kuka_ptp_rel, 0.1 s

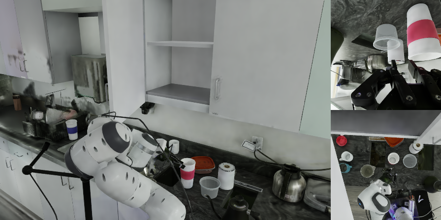R joints -30 -44 55 -161 -29 141 101, 411 6 194, 41 -69 -60, 87 49 2, 31. Camera -708 -267 887, 90 30 -31, 31 -95 0

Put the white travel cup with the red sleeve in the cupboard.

PTP_REL {A1 -1.07, A2 0.33, A3 -0.33, A4 -0.18, A5 -1.60, A6 2.71, A7 -0.57}
GRIP(30.6)
